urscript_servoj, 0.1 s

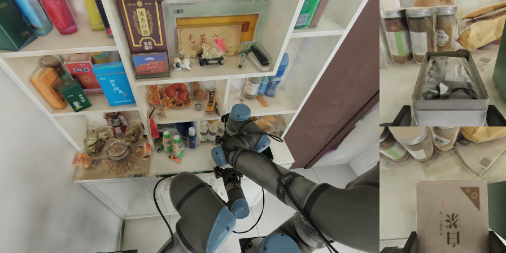R joints -65 -89 -122 -51 87 28, 484 -244 149, 17 -1 -99, -6 -100 0, 78. L joints -146 -148 -101 34 139 -27, 450 -242 29, 94 -5 -34, -5 -100 0, 87. Camera -44 -18 972, 64 -4 -77, -8 -100 -2
servoj([-1.1273, -1.5537, -2.1321, -0.8936, 1.5126, 0.4911]) # right
rq_move(28) # right
servoj([-2.5475, -2.5755, -1.7589, 0.6007, 2.4276, -0.4645]) # left
rq_move(1) # left

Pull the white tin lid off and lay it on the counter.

servoj([-1.1276, -1.5371, -2.1125, -0.9261, 1.5116, 0.4909]) # right
rq_move(146) # right
servoj([-2.5623, -2.5554, -1.7761, 0.5910, 2.4401, -0.4771]) # left
rq_move(0) # left
